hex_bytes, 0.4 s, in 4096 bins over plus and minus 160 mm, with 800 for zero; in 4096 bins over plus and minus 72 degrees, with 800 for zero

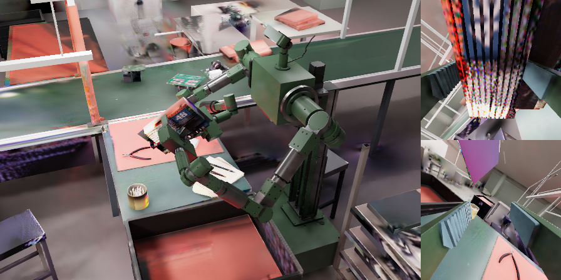R -104 1020 1551, -75 -3 -66, -54 -54 64, 54. L -144 839 1332, -25 -14 96, 59 76 27, 80. Camera 1233, 0 56 83, 100 0 0

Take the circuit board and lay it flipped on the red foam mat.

BB6C397FB6B8A785EE5CB85C640CD59B6A318908E1
